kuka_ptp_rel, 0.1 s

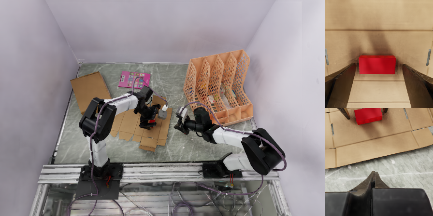R joints 33 77 22 21 -27 -16, 232 -74 54, 37 79 -49, 90 -43 -1, 0. L joints -31 108 68 -39 31 68, 274 62 25, -13 -54 -83, -98 22 2, 81. Camera -183 45 949, 51 -5 -86, -2 -100 4

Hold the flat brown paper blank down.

R: PTP_REL {A1 0.42, A2 2.08, A3 -0.46, A4 2.67, A5 0.36, A6 0.24}
L: PTP_REL {A1 1.66, A2 0.00, A3 -1.16, A4 1.10, A5 3.59, A6 1.31}
L: GRIP(80.8)
